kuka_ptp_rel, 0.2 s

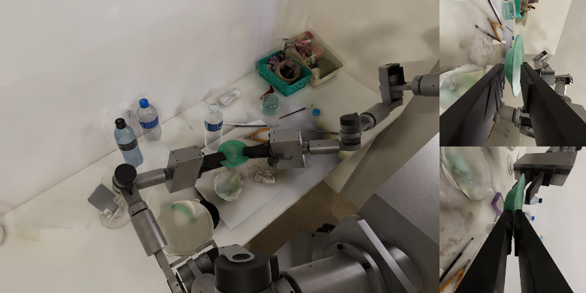R joints 142 -84 -145 -102 -6 57 -31, 374 51 144, 69 67 -30, 21 21 96, 3. L joints 47 96 -110 -66 -74 96 -13, 410 137 142, -18 -95 -27, -5 -27 96, 21. Camera -4 467 952, 45 -36 -81, -63 -78 0

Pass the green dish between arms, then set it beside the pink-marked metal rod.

R: GRIP(0.0)
L: PTP_REL {A1 0.03, A2 -0.04, A3 0.13, A4 0.13, A5 0.12, A6 -0.04, A7 0.35}
L: GRIP(27.8)
